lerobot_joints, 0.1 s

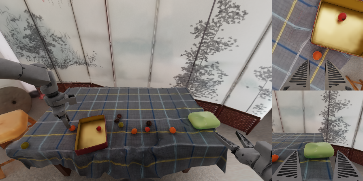R joints -94 -7 39 -113 23 -3 32, 405 -497 133, 97 0 -26, 0 -100 0, 119. L joints -58 50 147 -72 -52 29 -48, 525 451 77, 0 0 -100, -87 -50 0, 52. Base. Camera 48 23 675, 82 -2 -57, -2 -100 2
{"right_j1.pos": -94.2, "right_j2.pos": -7.5, "right_j3.pos": 39.4, "right_j4.pos": -112.6, "right_j5.pos": 23.5, "right_j6.pos": -2.6, "right_j7.pos": 31.9, "right_grip.pos": 99, "left_j1.pos": -57.7, "left_j2.pos": 50.2, "left_j3.pos": 146.7, "left_j4.pos": -72.3, "left_j5.pos": -51.8, "left_j6.pos": 29.4, "left_j7.pos": -48.2, "left_grip.pos": 44, "forward.pos": 0.0, "left.pos": 0.0, "turn_left.pos": 0.0}

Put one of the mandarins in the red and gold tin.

{"right_j1.pos": -94.2, "right_j2.pos": -7.5, "right_j3.pos": 39.4, "right_j4.pos": -112.6, "right_j5.pos": 23.5, "right_j6.pos": -2.6, "right_j7.pos": 31.9, "right_grip.pos": 99, "left_j1.pos": -56.1, "left_j2.pos": 49.5, "left_j3.pos": 145.9, "left_j4.pos": -70.9, "left_j5.pos": -52.3, "left_j6.pos": 29.1, "left_j7.pos": -48.0, "left_grip.pos": 45, "forward.pos": 0.0, "left.pos": 0.0, "turn_left.pos": 0.0}
